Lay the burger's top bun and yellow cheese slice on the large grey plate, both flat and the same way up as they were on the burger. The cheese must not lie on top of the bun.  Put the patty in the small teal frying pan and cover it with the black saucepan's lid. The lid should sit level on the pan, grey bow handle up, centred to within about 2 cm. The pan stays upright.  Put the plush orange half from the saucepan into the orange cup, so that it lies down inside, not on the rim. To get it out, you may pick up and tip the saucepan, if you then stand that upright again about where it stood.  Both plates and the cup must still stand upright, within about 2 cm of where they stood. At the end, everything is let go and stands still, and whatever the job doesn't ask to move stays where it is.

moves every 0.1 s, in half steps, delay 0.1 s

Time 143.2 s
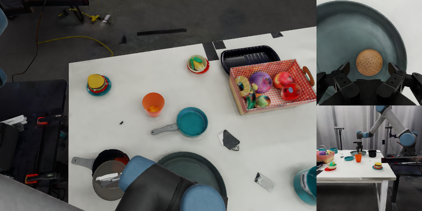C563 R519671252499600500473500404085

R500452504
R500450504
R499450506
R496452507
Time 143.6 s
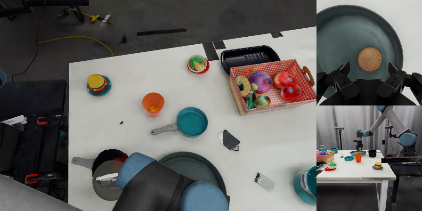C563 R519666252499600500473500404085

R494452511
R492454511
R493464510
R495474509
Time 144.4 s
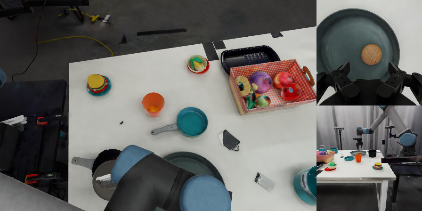C563 R518659254500600500473500404085

R499496502
hold
hold
hold
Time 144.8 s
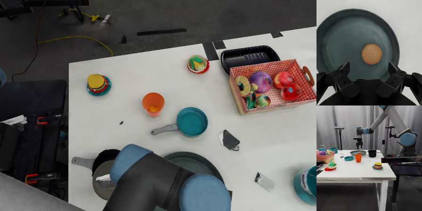C563 R518658254500600500473500404085

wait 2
R499498520500496500500
R491494579500482500500
R474486662500464500500
R444480758500440500500
R448482728500446500500
R411478787500430500500
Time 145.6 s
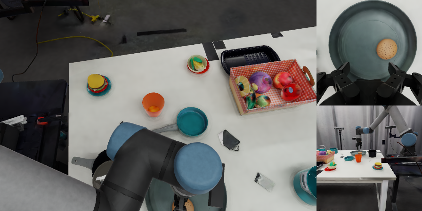C563 R515657271499600500485500401085

R425484716498446499500
R378482772499430497500
R399486707499444497500
R343484757501426498500
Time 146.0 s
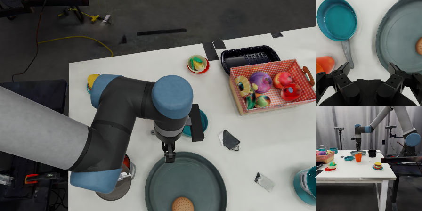C563 R505655302500600500511500401085

R373488695500442500500
R316490731500426500500
R354492672500444500500
R301494694500430500500
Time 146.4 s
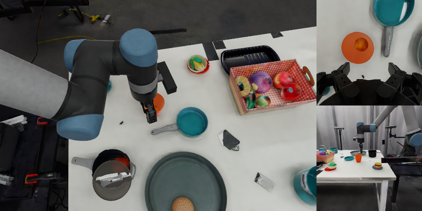C563 R488653329500600500537500407085

R344496642500446500500
R303498652500434500500
R284500642500430500500
R325502610501444498500
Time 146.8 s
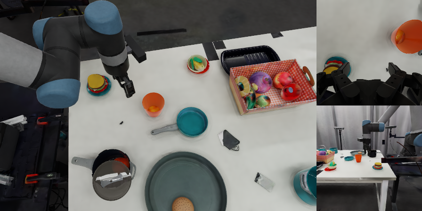C563 R466653349499600500560500420085

R330504592501446498500
R367504564501460498500
R408502542500472500500
R441502526500482500500
